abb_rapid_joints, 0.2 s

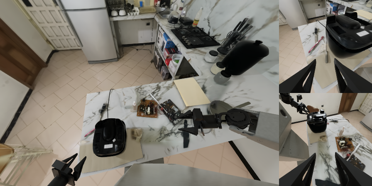R joints -59 -90 90 139 -50 -11 29, 300 -140 259, 8 83 -56, 99 -12 -2, 54. L joints 16 109 -106 -139 42 -37 -36, 155 367 152, 80 -23 -55, -28 -96 -1, 51. Torso joints -39. Base. Head 0 56. Camera 161 62 734, 56 1 -83, 1 -100 0
T_ROB_R: MoveAbsJ [-58.6,-89.6,90.0,138.8,-49.5,-10.5,28.7], vmax, fine, tool0;
T_ROB_R: g_MoveTo 54.0;
T_ROB_L: MoveAbsJ [16.3,109.4,-105.7,-138.9,41.6,-37.1,-36.5], vmax, fine, tool0;
T_ROB_L: g_MoveTo 50.8;
Set_torso [-39.1];
Set_base [0.0,0.0,0.0];
Set_head [0.0,56.1];

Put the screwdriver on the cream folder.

T_ROB_R: MoveAbsJ [-56.4,-95.1,88.4,139.1,-47.1,-6.2,31.3], vmax, fine, tool0;
T_ROB_R: g_MoveTo 55.5;
T_ROB_L: MoveAbsJ [11.6,103.5,-101.0,-134.7,41.4,-37.5,-39.3], vmax, fine, tool0;
T_ROB_L: g_MoveTo 50.3;
Set_base [0.0,0.0,-0.1];
